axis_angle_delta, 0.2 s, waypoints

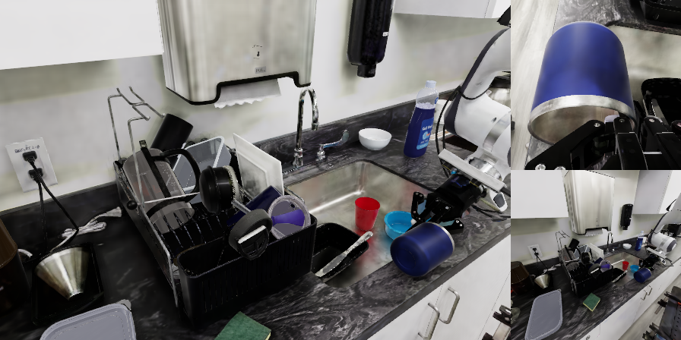R 403 -156 192, 24 80 -56, 97 -17 17, 9. Camera 184 516 690, 66 -58 -48, -67 -75 -1

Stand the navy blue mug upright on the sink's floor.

position: 0.0 0.1 0.2; rotation: 0.99 -0.10 0.08 0.6; gripper: 0.0
